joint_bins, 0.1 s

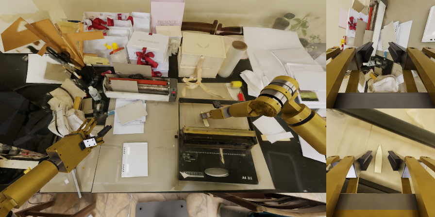R joints -29 64 39 -68 42 83 29, 623 -235 41, 39 7 -92, 25 -97 3, 43. L joints 52 56 -27 -122 -1 81 4, 543 244 151, 76 -30 -57, -63 -17 -76, 40. Camera 306 34 703, 47 -5 -88, -4 -100 4

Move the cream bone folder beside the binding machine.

127 128 128 128 128 128 131 125 128 128 128 128 128 128 128 115
